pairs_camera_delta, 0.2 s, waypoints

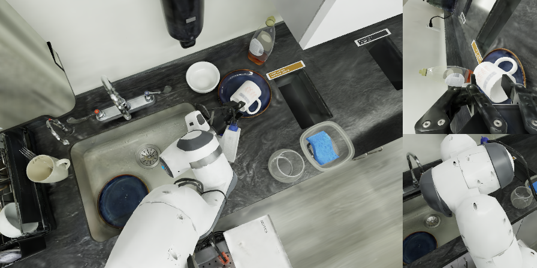R 136 -86 803, 68 -52 51, -2 69 73, 45. Camera 884, 0 -28 -96

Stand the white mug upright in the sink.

position x=-19 y=-17 z=+22 rotation rx=+3.8 ry=+4.0 rz=-3.8 grip=+1
